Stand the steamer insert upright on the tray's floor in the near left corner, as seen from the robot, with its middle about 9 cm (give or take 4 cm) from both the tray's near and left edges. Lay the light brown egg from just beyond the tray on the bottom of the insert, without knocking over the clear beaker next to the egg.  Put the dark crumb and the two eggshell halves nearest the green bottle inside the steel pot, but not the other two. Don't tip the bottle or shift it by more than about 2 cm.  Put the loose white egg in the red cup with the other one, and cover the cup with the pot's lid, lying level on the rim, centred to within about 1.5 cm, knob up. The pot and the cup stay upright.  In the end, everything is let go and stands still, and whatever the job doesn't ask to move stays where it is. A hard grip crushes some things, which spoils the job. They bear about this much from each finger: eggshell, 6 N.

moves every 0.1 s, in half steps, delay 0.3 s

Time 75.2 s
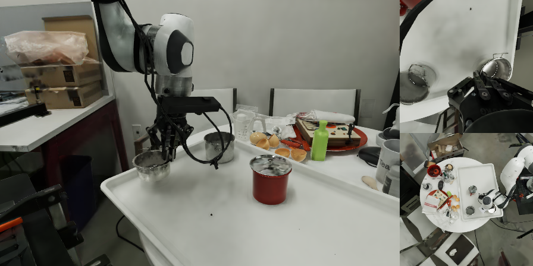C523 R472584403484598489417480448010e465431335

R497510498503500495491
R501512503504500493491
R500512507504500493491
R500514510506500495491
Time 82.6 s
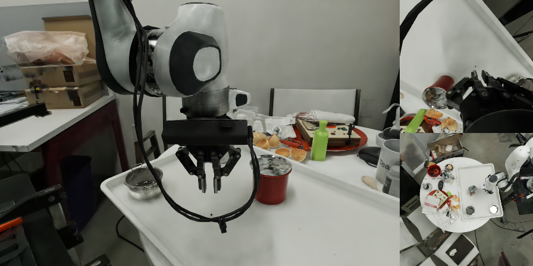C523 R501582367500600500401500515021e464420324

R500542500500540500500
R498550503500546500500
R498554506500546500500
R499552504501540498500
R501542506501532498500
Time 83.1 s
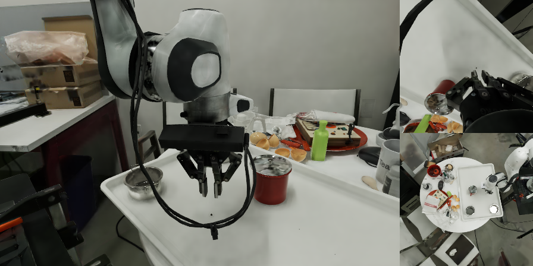C523 R501585365499600499404500527021e465422326

R502536504501522498500
R502528504501514498500
R502524504501508498500
R502522504
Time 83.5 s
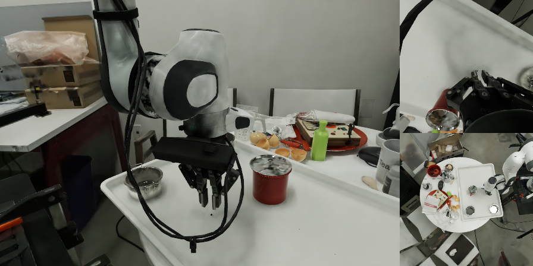C523 R500591366499600499409500542021e466427330

R501516506
R499516504
R499518504
R499514504
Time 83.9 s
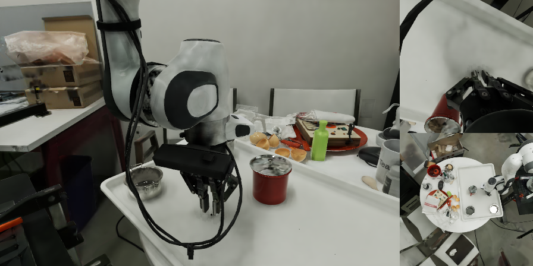C523 R501595365500600499411500546021e467430332

R499510504
R499506504
R498504503
hold
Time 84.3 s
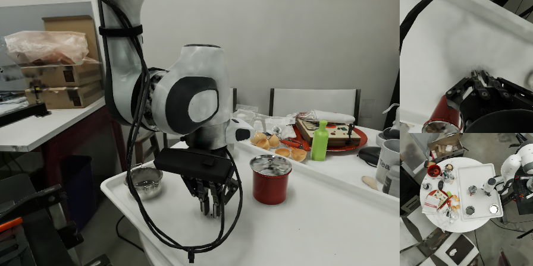C523 R501597366500600499411500546021e468432333

hold
hold
hold
hold
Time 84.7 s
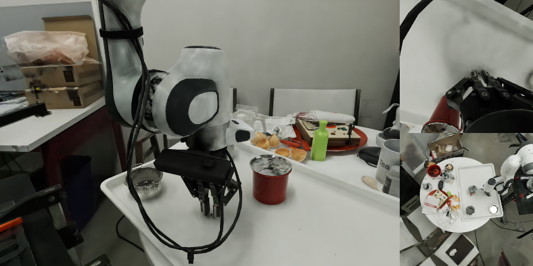C523 R501598366500600500412500547021e468433334

hold
hold
R500502500
R500508500
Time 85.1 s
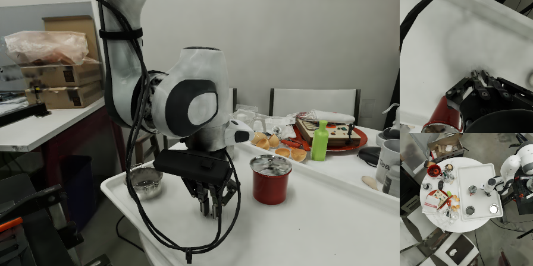C523 R501598366500600500412500548021e468433334

R500510500
R500510500
R500506500
R500506500
R500506500500500500480
R500506500500500500480
R500506500500500500483
R498506499499498502492
R500506500
R500506500
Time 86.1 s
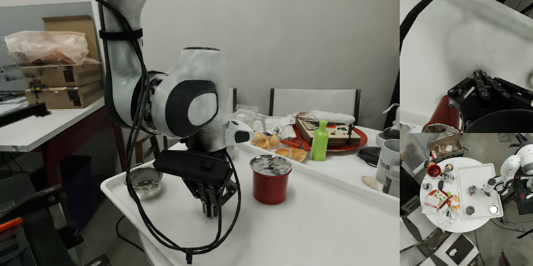C523 R501598366500600500412500548006e468433334

R500506500
R500506500
R500506500
R500506500
R500506500
R500506500
R500504500
hold
R500502500
R500500500500500500497
hold
R500498500
R498496499
R498494499
R498492499
R498490499
R497488498
R497488498
R497488498
R497488498
R497488498
R497488498
R497488498
R497488498
R497488498
R497488498
R498460499
R497432501
R500416522
R497406539499502502497
R495410557498506503497
R494418569498508503497
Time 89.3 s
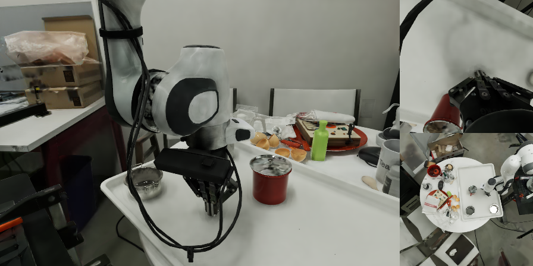C523 R502596367501600501412501548003e467432333

R499432577498508503497
R500442582498510503497
R503450584498510503497
R505454585498510503497
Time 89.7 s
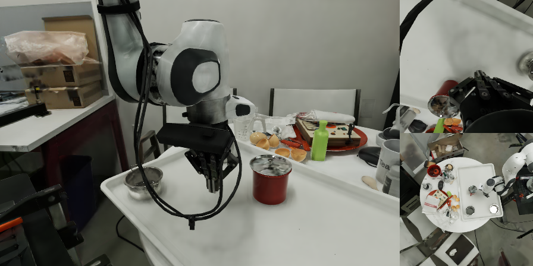C523 R503587374501600501413501549003e464426332

R506458587498510503497
R505462588499510504497
R506468591499510504497
R506474591499510504497
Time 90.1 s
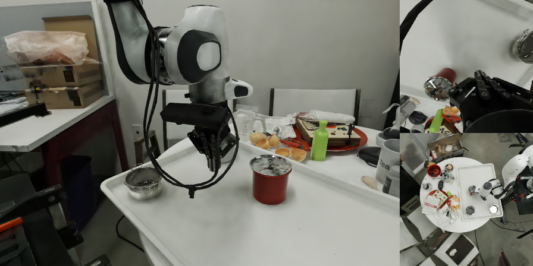C523 R504581389502600500415501552003e460425335

R508478592498510506497
R506482594498510506497
R507484597498510506497
R509486598499510504497
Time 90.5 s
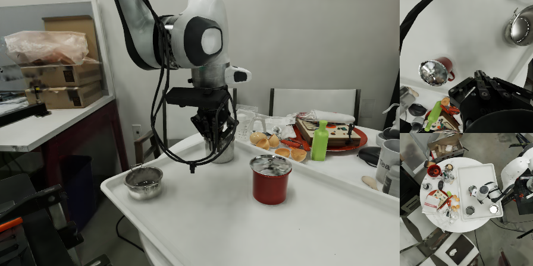C523 R506576402502600501417502555003e458426338

R509488598499510504497
R509492600498510506497
R510500599498510506497
R510508599500510507497
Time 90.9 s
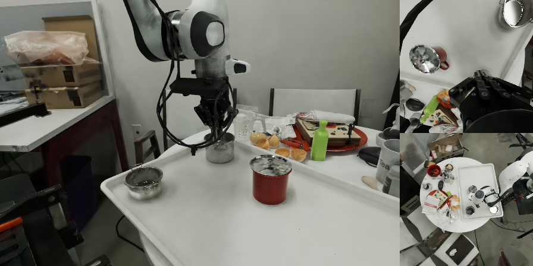C523 R508574415502600500419502558003e457431343

R507532575501506506497
R504552551501504506497
R500546529501504506497
R500546514498504506497
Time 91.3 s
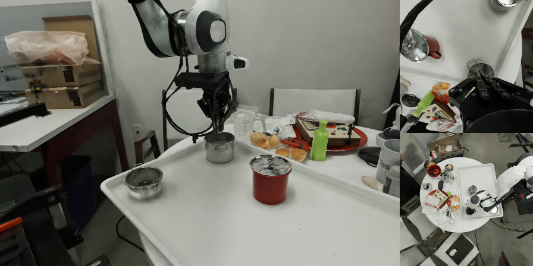C523 R509574427502600500421502561003e457437348

R501536513499504504497
R501528513
R500520510
R500516510
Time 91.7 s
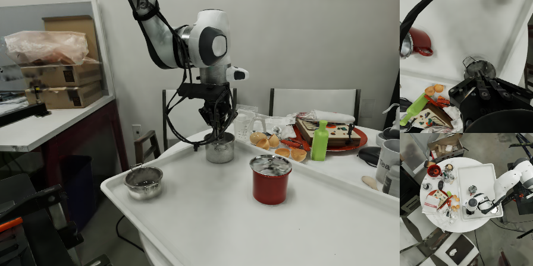C523 R509583432501600499421501561003e458447352

R500512510
R500510510
R499510509
R500510507
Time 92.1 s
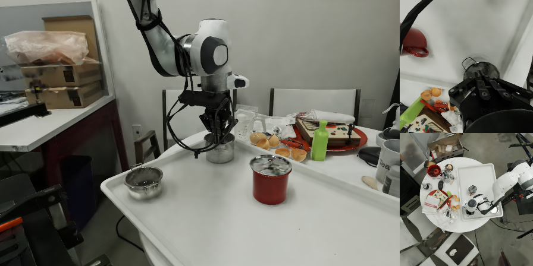C523 R509588432501600499421501562003e459451353

R502508508
R502502508
R503496509
R502492508
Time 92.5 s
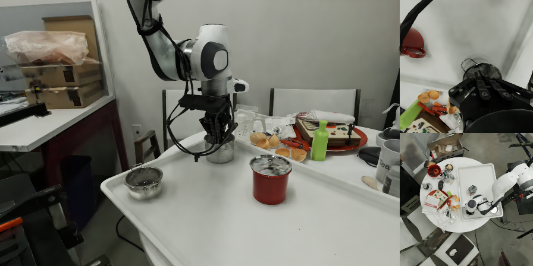C523 R509591432500600498421501562003e459453354

R502490508
R502490508
R502490508
R501490506
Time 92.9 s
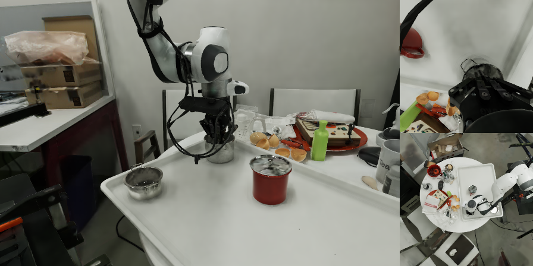C523 R509592432500600499421501562003e460454354

R501494503
R498496499
R498496499
R499496497
R499496497
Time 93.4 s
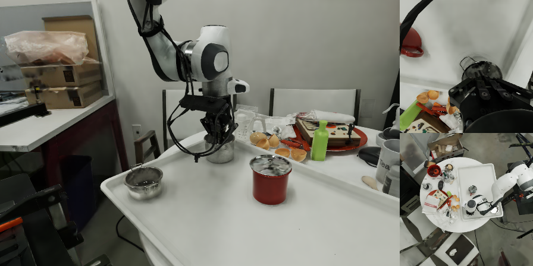C523 R510591433500600500422500563003e459454354

R499496497
R499496497
R498496499
R498496499
R498496499
R498498496
R498498496
R498500496
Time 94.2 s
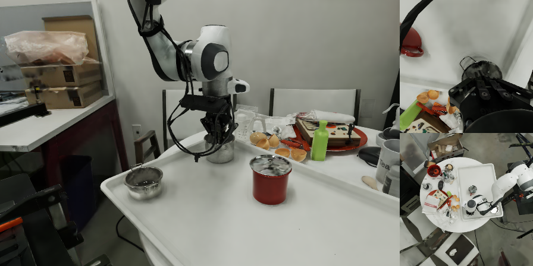C523 R510591433500600500422500563003e459454354

R498500496
R498500496
R498500496
R498500496
R498500496
R498500496
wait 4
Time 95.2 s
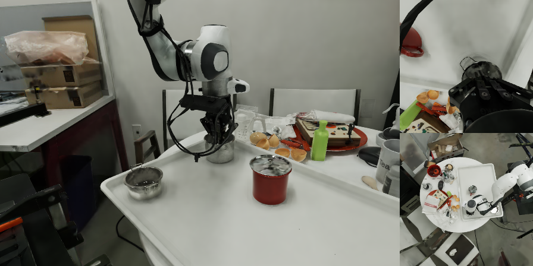C523 R509591433500600500422500562003e459454354

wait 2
R500500500502500501514
R500500500502500501507
R500500500500500500506
hold
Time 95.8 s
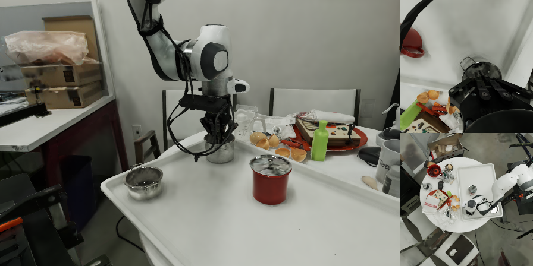C523 R509590433500600499422500562004e459454354

hold
hold
hold
hold
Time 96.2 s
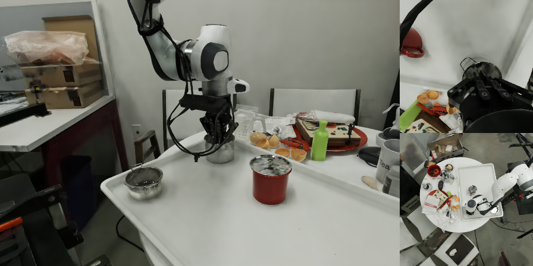C523 R509590433500600499422500563010e459453354

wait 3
R501472503
R501444503
R502418501
R501404496
R518416484503506502509
R540436474508514503509
R561462464509522504507
